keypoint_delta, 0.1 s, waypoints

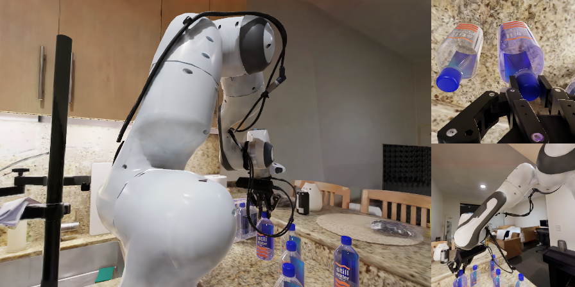R 203 251 862, 15 97 20, -79 0 61, 30. Camera 452, 0 -4 100, 100 -1 0

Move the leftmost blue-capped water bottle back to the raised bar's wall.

R561500551475500516521500480
